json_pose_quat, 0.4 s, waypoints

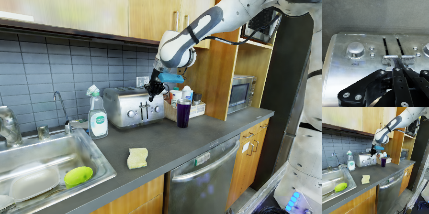R 638 154 302, 34 10 -93, -3 100 9, 0. Camera -28 616 494, 75 -60 -28, -62 -79 4
{"arm": {"position": [0.638, 0.154, 0.302], "rotation": [0.175, -0.009, 0.983, 0.047], "gripper": 0.000}}

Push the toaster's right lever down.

{"arm": {"position": [0.654, 0.155, 0.299], "rotation": [0.180, -0.015, 0.982, 0.055]}}
